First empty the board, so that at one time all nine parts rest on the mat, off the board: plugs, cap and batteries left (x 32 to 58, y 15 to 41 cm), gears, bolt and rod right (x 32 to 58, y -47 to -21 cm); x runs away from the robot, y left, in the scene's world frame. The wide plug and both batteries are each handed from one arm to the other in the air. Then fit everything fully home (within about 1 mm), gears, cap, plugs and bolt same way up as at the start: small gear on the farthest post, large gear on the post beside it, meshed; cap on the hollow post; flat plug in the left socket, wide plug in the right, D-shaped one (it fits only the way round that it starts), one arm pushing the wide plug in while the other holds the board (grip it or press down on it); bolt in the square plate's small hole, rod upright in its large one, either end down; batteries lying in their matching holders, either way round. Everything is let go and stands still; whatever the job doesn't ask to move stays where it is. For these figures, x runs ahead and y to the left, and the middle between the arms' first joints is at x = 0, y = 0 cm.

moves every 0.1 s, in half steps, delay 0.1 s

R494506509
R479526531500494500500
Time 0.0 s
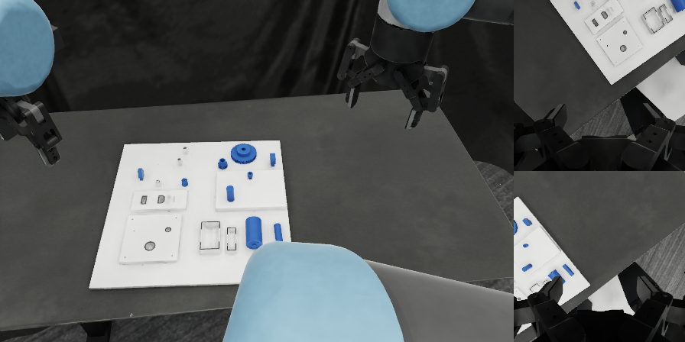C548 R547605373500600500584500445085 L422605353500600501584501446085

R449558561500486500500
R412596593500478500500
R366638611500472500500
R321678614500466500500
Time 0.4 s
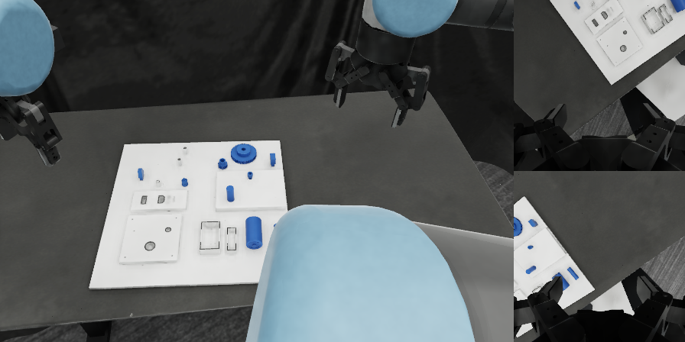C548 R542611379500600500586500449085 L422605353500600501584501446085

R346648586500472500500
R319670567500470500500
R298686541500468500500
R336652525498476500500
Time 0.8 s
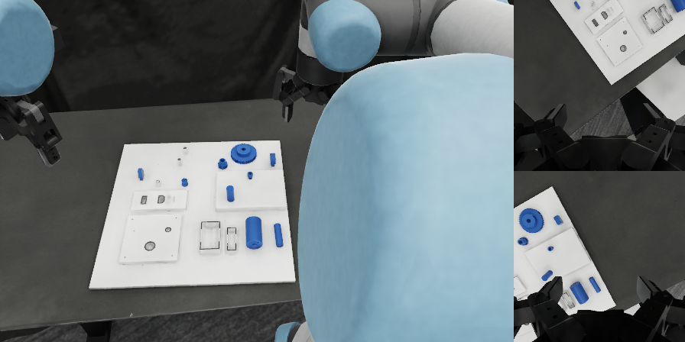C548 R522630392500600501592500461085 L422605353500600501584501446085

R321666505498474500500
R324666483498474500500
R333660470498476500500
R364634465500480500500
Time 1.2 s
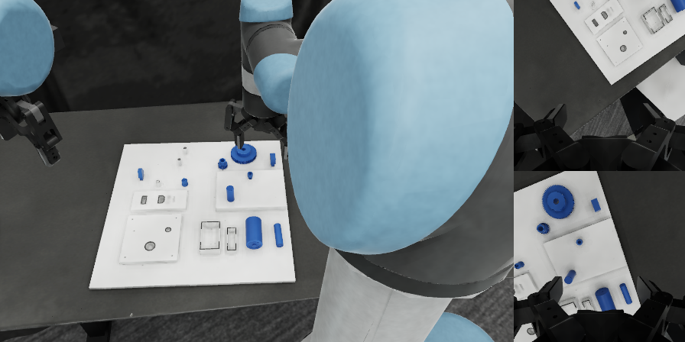C548 R501649394500600501596500471085 L422605353500600501584501446085

R406594470500486500500
R445558479500492500500
R472532485
R488518490
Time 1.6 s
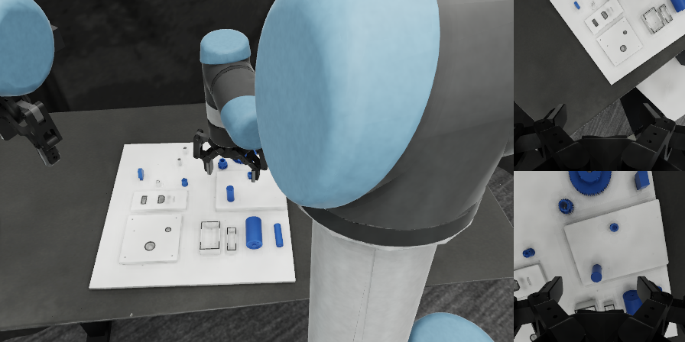C548 R487661391500600501598500478085 L422605353500600501584501446085

R495510493
R499506494
R501504496
hold
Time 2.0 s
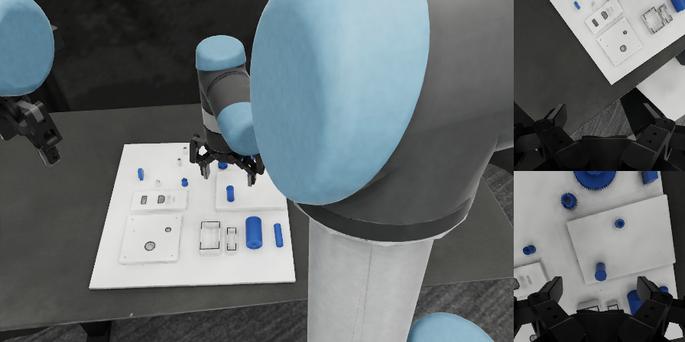C548 R486663390500600501598500479085 L422605353500600501584501446085

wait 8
R500512502
R500542502
R500556502
R500552500
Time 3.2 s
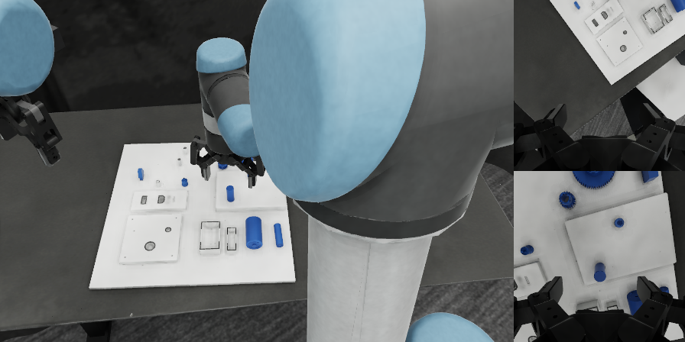C548 R486665390500600501598500478085 L422605353500600501584501446085

R500540500
R500524498
R500514498
R500510498
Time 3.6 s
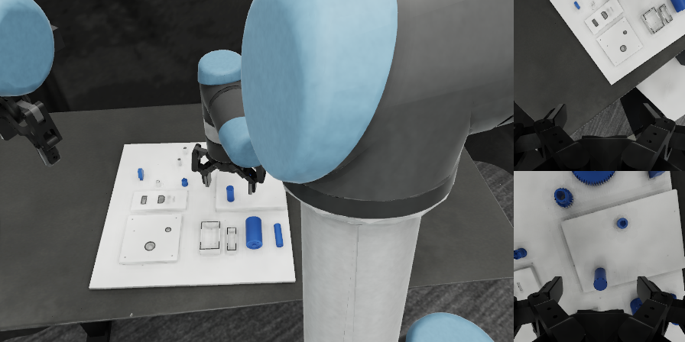C548 R486670391500600501598500478085 L422605353500600501584501446085

R500508498
R500506498
hold
hold
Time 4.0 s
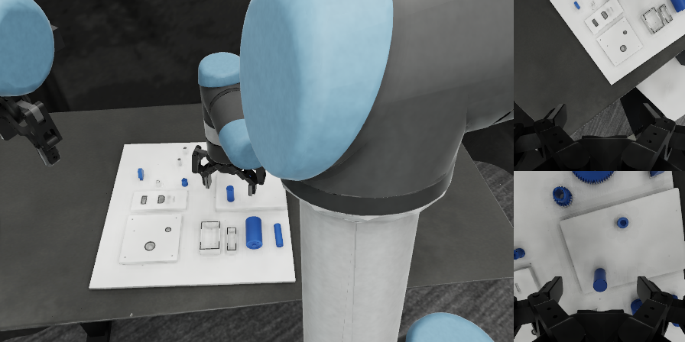C548 R486671390500600501598500478085 L422605353500600501584501446085

hold
hold
hold
R500500500500500500460
R500500500500500500460
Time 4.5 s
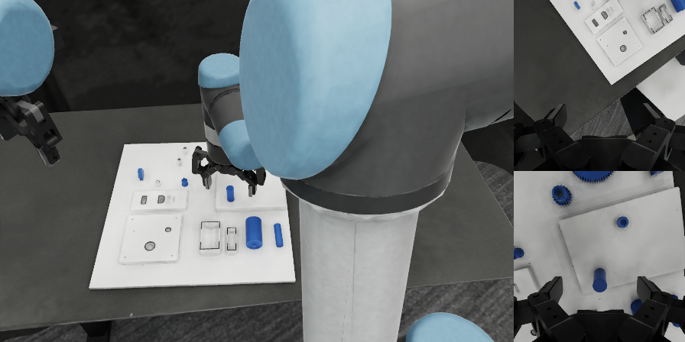C548 R486671390500600500598500478085 L422605353500600501584501446085

R500500500500500500460
hold
R500500500500500500460
R500500500500500500460
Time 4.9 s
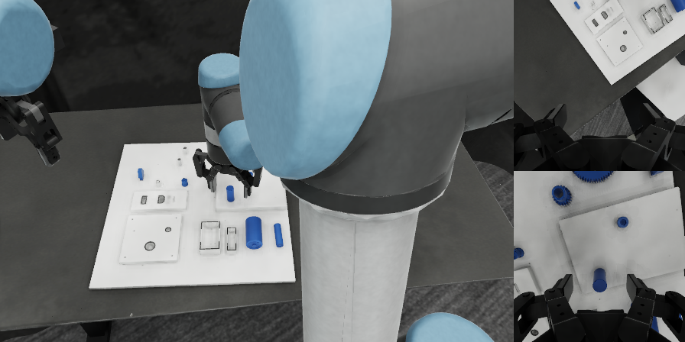C548 R486671390500600500598500478055 L422605353500600501584501446085

R500500500500500500460
R500500500500500500460
R500500500500500500460
R500500500500500500470
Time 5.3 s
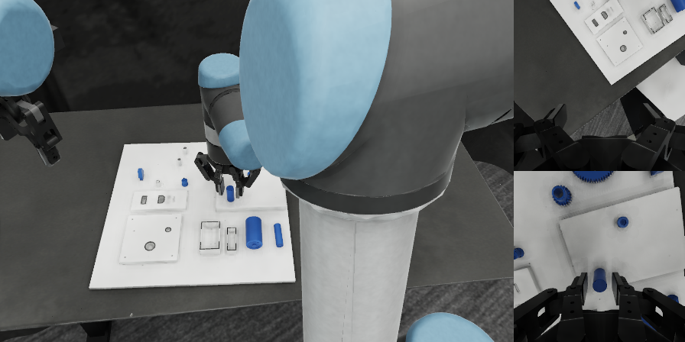C548 R486671390500600500598500478022 L422605353500600501584501446085

R500500500500500500484
R500500500500500500485
R500500500500500500485
R500500500500500500485
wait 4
R500498500
R500496500
R500492500
R500488500
R500484500
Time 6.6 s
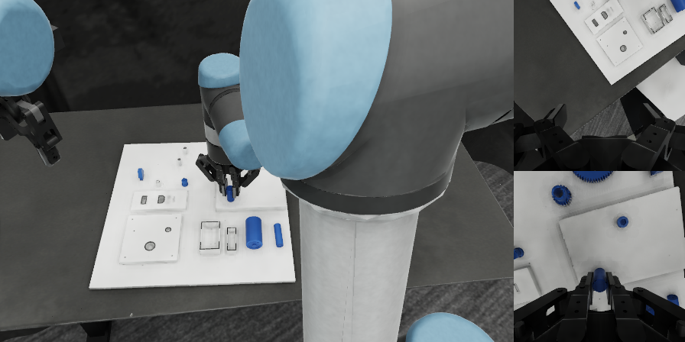C548 R486671390500600500598500478014 L422605353500600501584501446085

R500482502
R500480502
R500480502
R500472502
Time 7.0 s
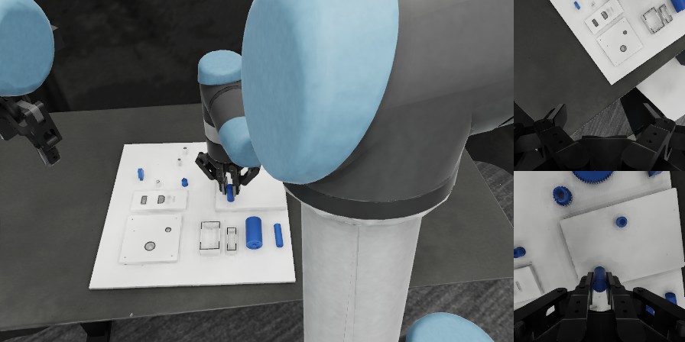C548 R486669390500600500598500478014 L422605353500600501584501446085

R500462502
R500456502
R500450502
R500446502
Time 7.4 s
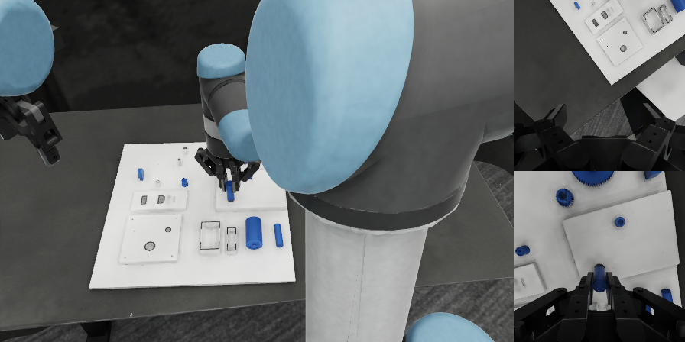C548 R486666390500600500598500478014 L422605353500600501584501446085

R500454502
R500464502
R500476502
R500484502
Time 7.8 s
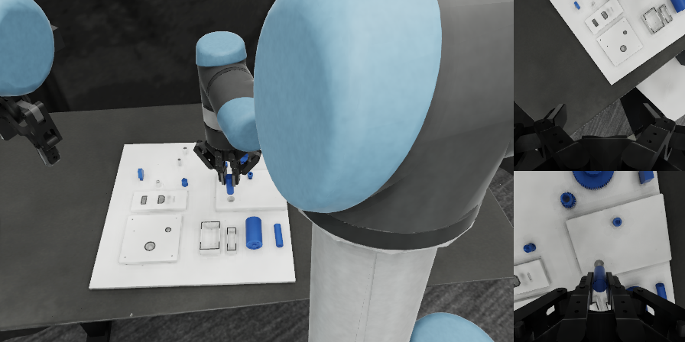C548 R486661390500600500598500478014 L422605353500600501584501446085

R499490504
R499492504
R499494504
R500496502
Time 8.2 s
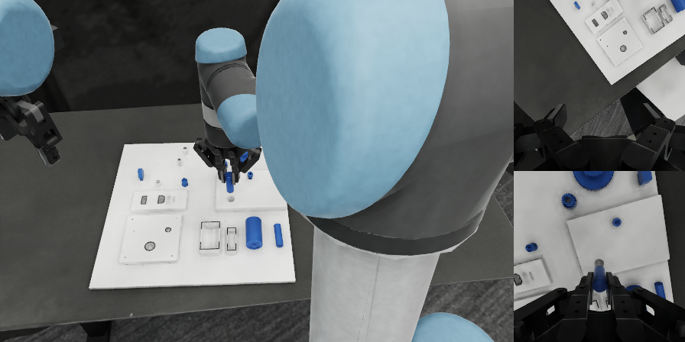C548 R486660390500600500598500479014 L422605353500600501584501446085

hold
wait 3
R515504507
R560510520
R622520536
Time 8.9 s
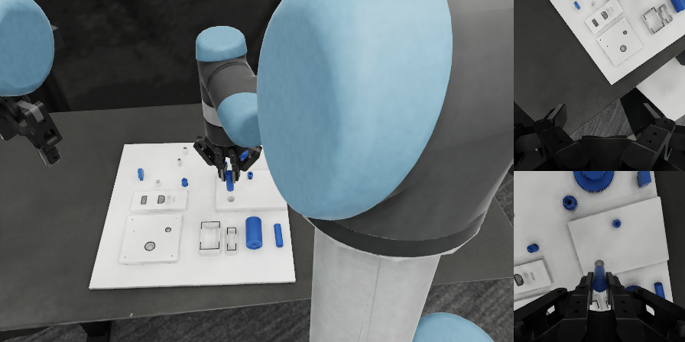C548 R487659391500600501598500478014 L422605353500600501584501446085

R691530548
R752538546
R711532533
R734536519
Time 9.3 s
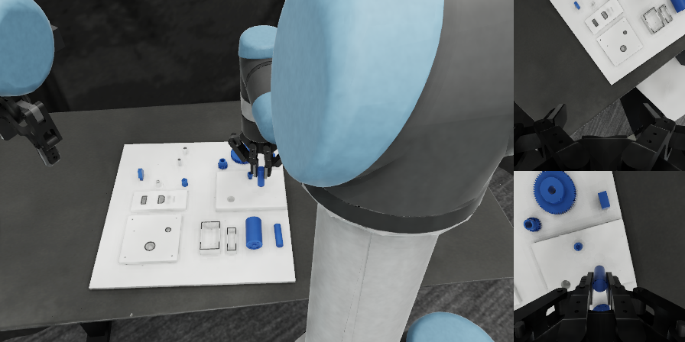C548 R507662396500600501598500478014 L422605353500600501584501446085

R744538498
R748540483
R732538470
R682530465
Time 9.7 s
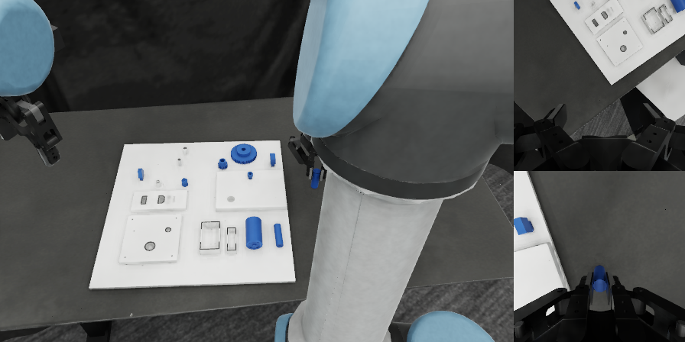C548 R536666398500600501598500478014 L422605353500600501584501446085

R620520471
R570512479
R535508487
R515504492
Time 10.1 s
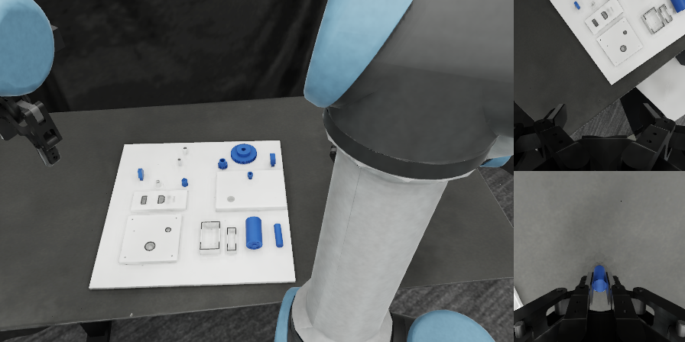C548 R553669394500600501598500478014 L422605353500600501584501446085

R507504495
R503502496
hold
hold
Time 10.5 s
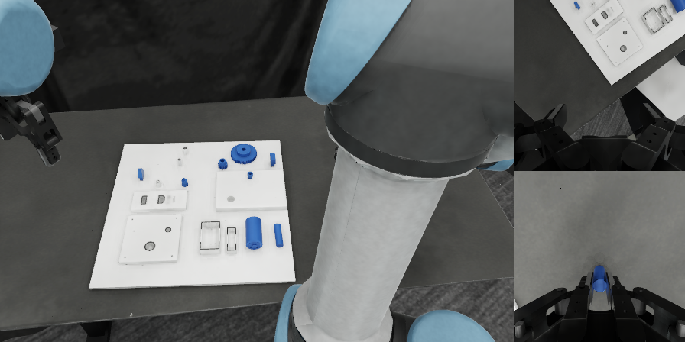C548 R555669394500600501598500478014 L422605353500600501584501446085

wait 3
R498506502
R500512502
R500516502
R498518500
R498518500
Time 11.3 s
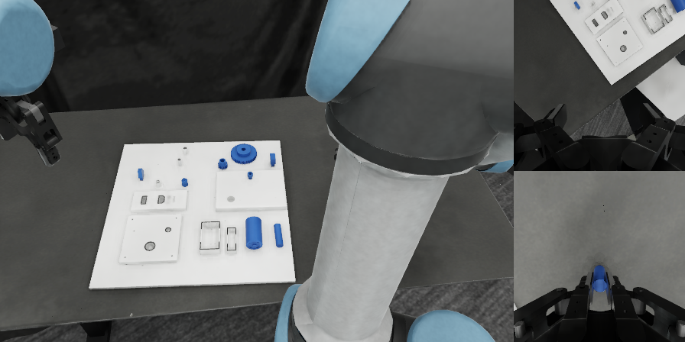C548 R555670394500600501598500478014 L422605353500600501584501446085

R498516500
R498512500
R498510498
R498508498
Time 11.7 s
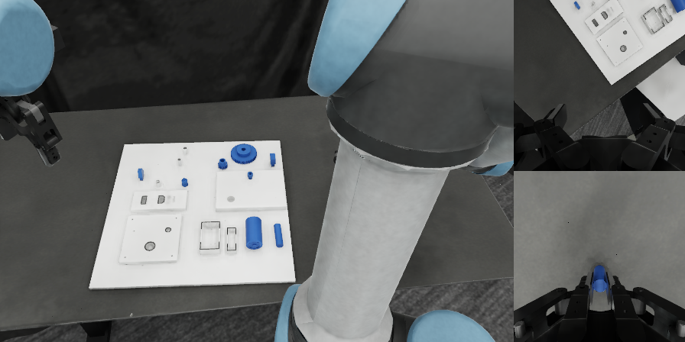C548 R555672394500600501598500479014 L422605353500600501584501446085

R498506498
R498504500
hold
R500502500500500500515
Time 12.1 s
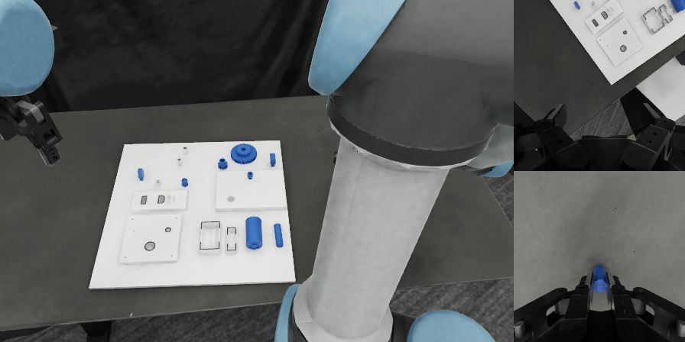C548 R555672394500600501598500479014 L422605353500600501584501446085

R500502500500500500515
R500502500500500500515
R500502500500500500515
R500502500500500500515
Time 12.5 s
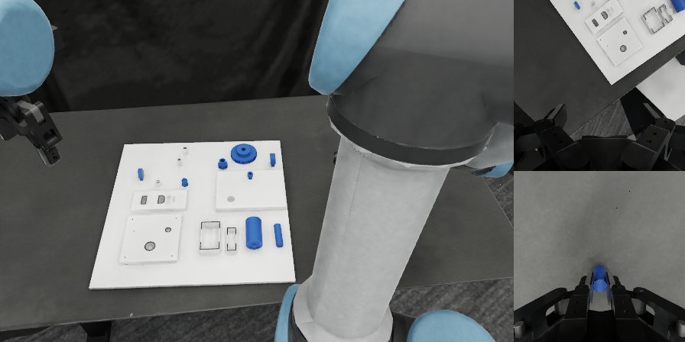C548 R555672394500600501598500478022 L422605353500600501584501446085

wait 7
R500486500
R500474500
R500464500
R500454500
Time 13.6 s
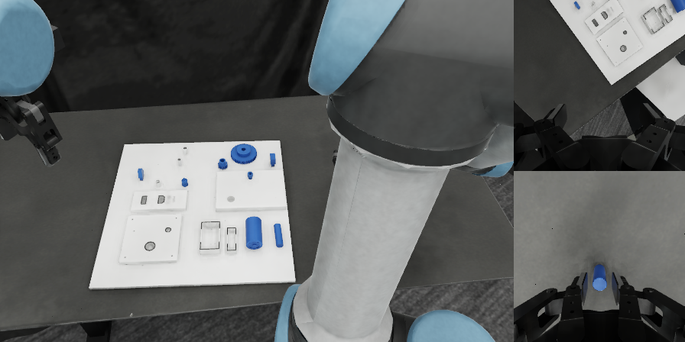C548 R554672393500600501598500478029 L422605353500600501584501446085

R500450500
R500456502
R500468502
R502478502
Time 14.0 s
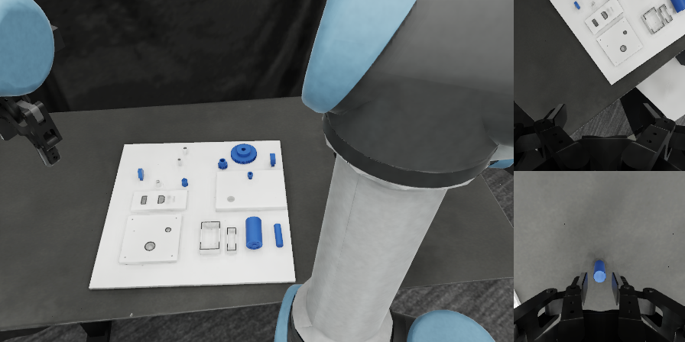C548 R554667393500600500598500478029 L422605353500600501584501446085

R502486502
R502490502
R502494502
R502494502
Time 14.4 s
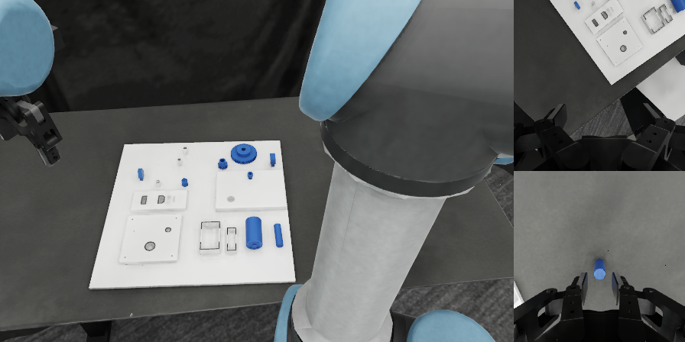C548 R554665393500600500598500478029 L422605353500600501584501446085

R502496502
R502496502
hold
hold
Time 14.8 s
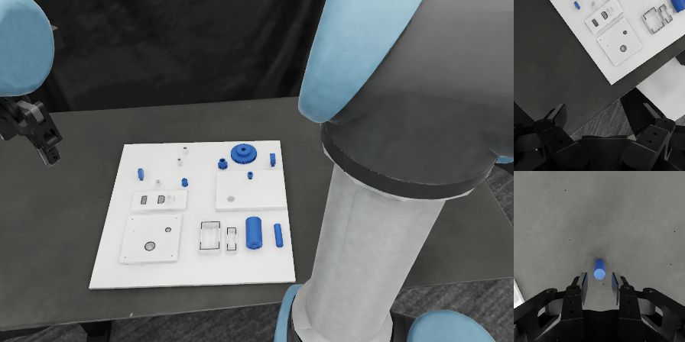C548 R554665393500600501598500478029 L422605353500600501584501446085

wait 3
R487502506
R451502524
R397504546
R333508565
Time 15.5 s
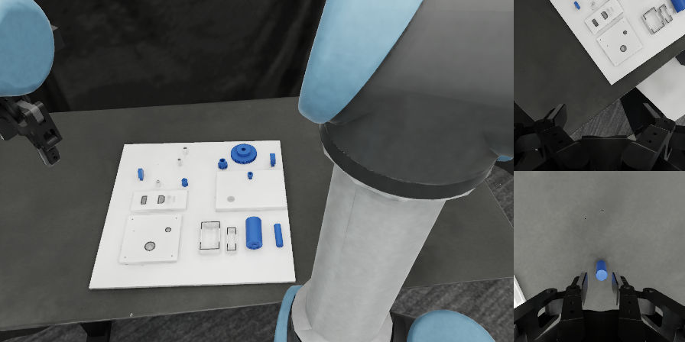C548 R553664395500600501598500478029 L422605353500600501584501446085

R273514572
R306514555
R278520544
R266524528
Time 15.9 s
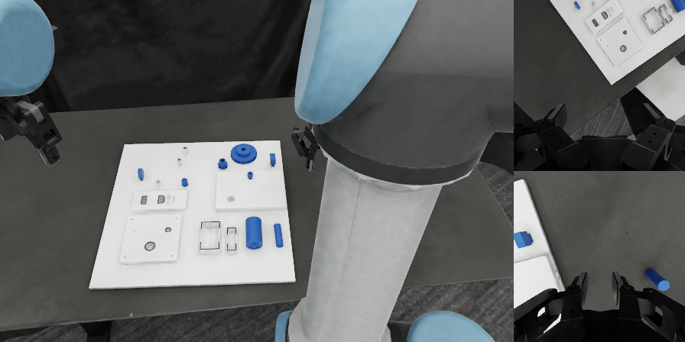C548 R531665403500600501598500479029 L422605353500600501584501446085

R266526516
R298524505
R358518499
R414512496
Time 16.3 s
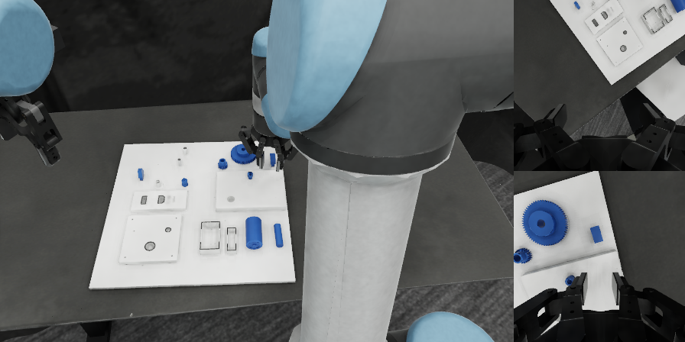C548 R505667406500600501598500479029 L422605353500600501584501446085

R454508496
R476506496
R488506496
R494504497
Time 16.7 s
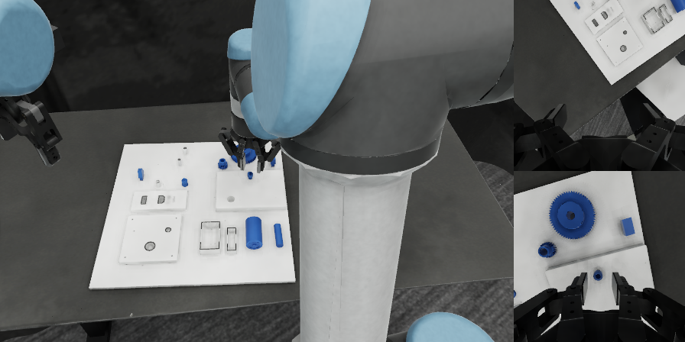C548 R497668406500600501598500479029 L422605353500600501584501446085

R500504498
hold
hold
hold
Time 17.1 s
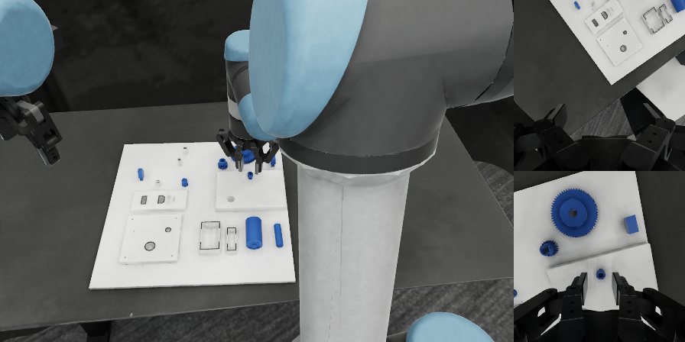C548 R496669405500600501598500478029 L422605353500600501584501446085

hold
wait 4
R498508500
R498528502
R498538502
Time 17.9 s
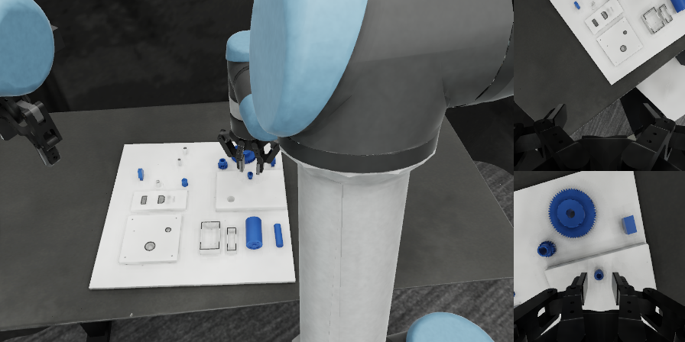C548 R497669405500600501598500478029 L422605353500600501584501446085

R498536500
R498526500
R498516500
R498510500
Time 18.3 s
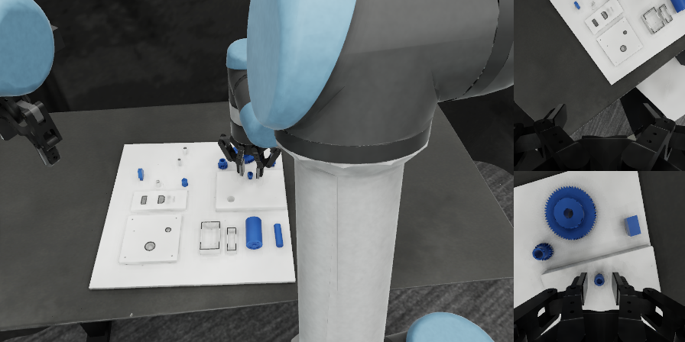C548 R497673406500600501598500478029 L422605353500600501584501446085

R498506500
R498504498
hold
hold
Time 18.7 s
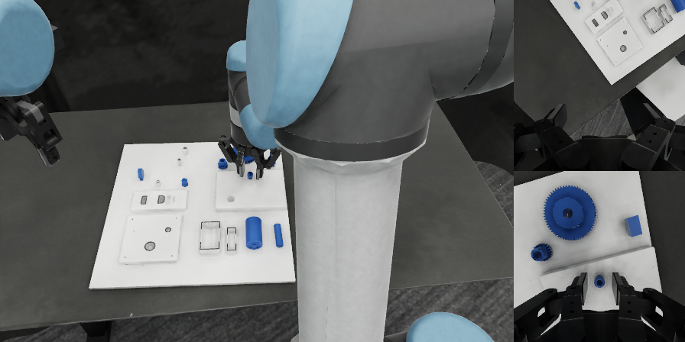C548 R497674406500600501598500478029 L422605353500600501584501446085

hold
hold
R500500500498500500484
R500500500498500500484
R502500500498500500470
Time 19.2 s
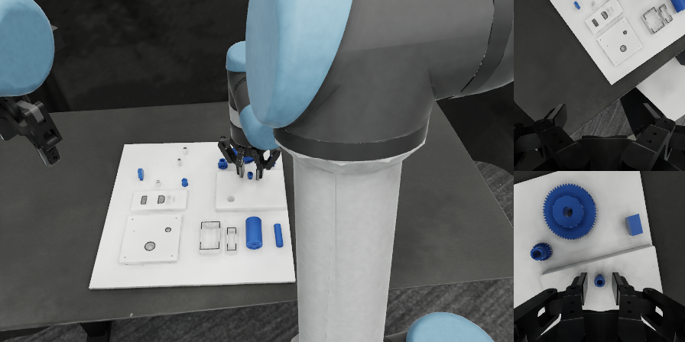C548 R497674405500600501598500479029 L422605353500600501584501446085

R502498502500500500470
R502498502500500500478
R500498502500500500486
R500498502500500500489
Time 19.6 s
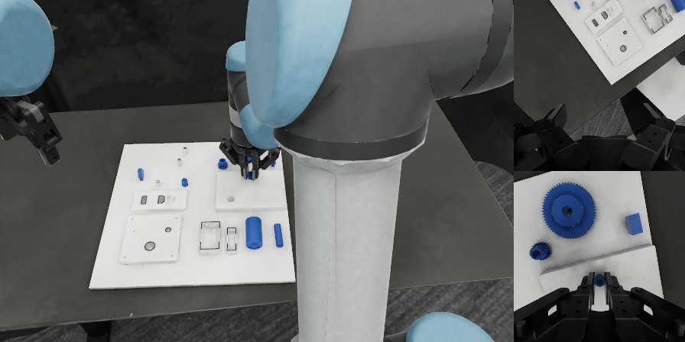C548 R497674405500600500598500479011 L422605353500600501584501446085

R500498502500500500488
R500498502500500502488
hold
hold
hold
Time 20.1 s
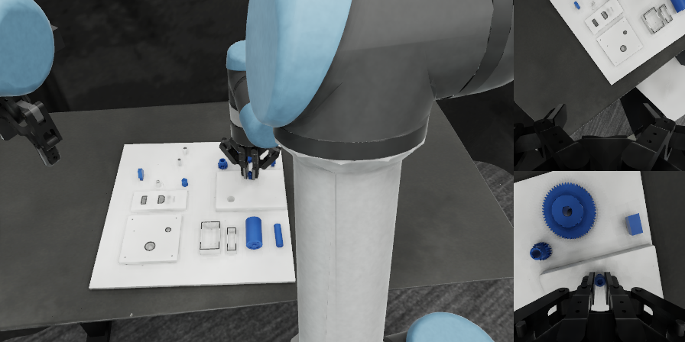C548 R497674405500600500598500478011 L422605353500600501584501446085

hold
R500498502
R500496502
R500492502
R500488502
R500484502
R500480502
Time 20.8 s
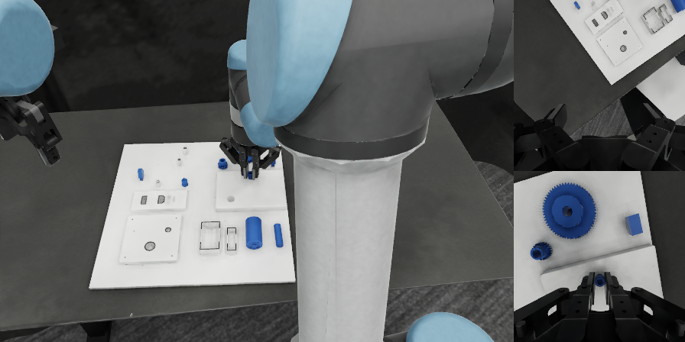C548 R497674405500600499598500478011 L422605353500600501584501446085

R500480502
R500480500
R500474500
R500468500
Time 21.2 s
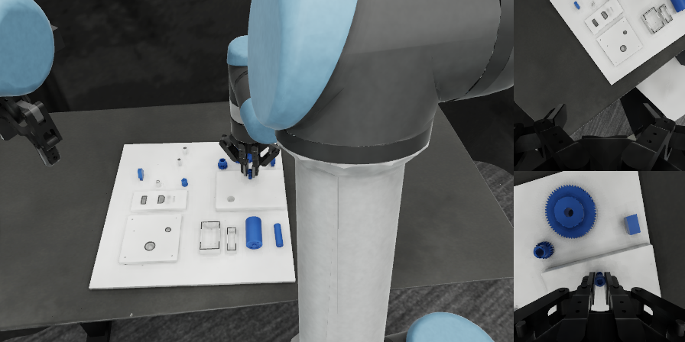C548 R497672405499600499598500478011 L422605353500600501584501446085

R500472500
R500478500
R502486500
R502492500
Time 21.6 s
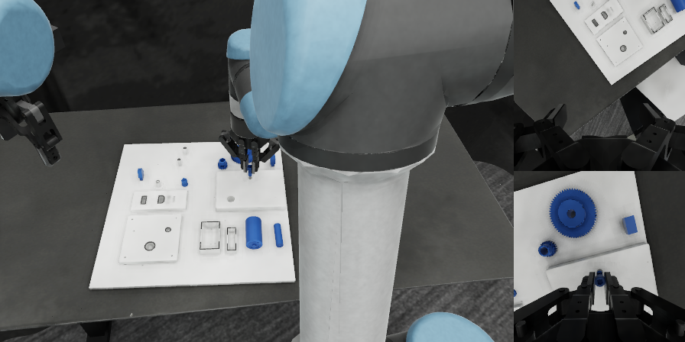C548 R497669406499600500598501478011 L422605353500600501584501446085

R500496500
hold
hold
hold
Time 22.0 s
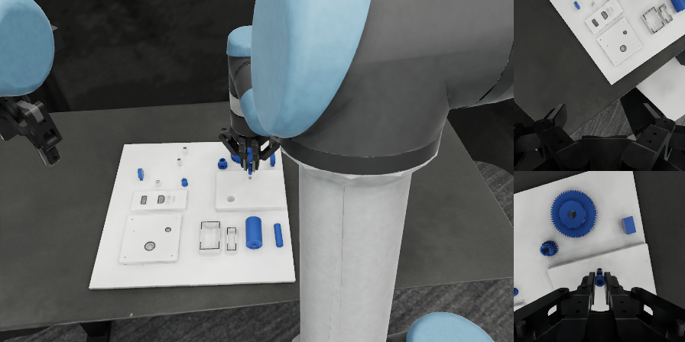C548 R497668406499600500598501478011 L422605353500600501584501446085

hold
R525502494
R586502480
R664504452
R731508417
R697508423
R707514399
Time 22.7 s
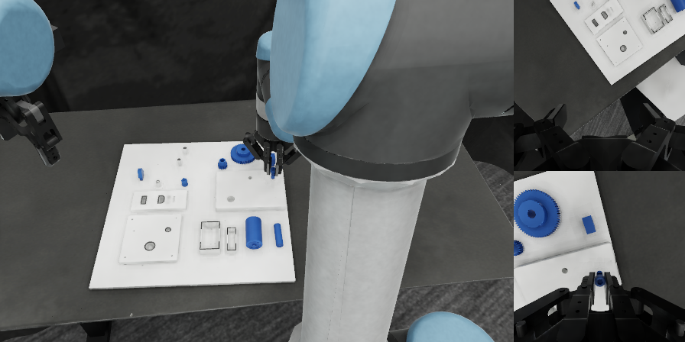C548 R513668401499600500598500479011 L422605353500600501584501446085

R687518387
R655520394
R609516419
R564512446
